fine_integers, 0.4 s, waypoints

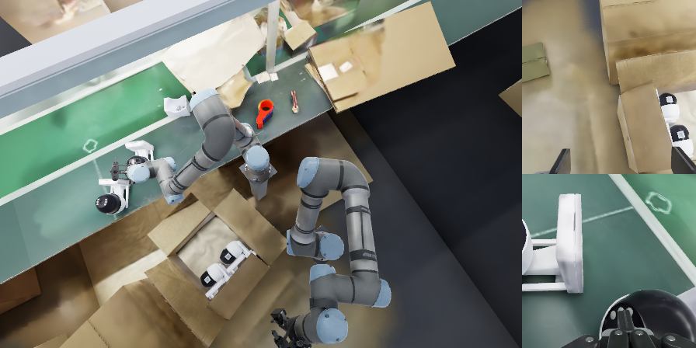R 553 -650 166, 28 -55 -79, -64 -72 28, 1. L 376 334 440, 49 1 -87, 0 -100 -1, 88. Camera 242 56 1419, -16 -21 -96, -78 62 0
55302,-65028,16606,24647,-8166,6337,78,37583,33404,43959,-30302,4,-7881,8754

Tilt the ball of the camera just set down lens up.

53484,-66934,18340,25785,-9477,7726,31,37583,33404,43962,-30301,4,-7881,8760
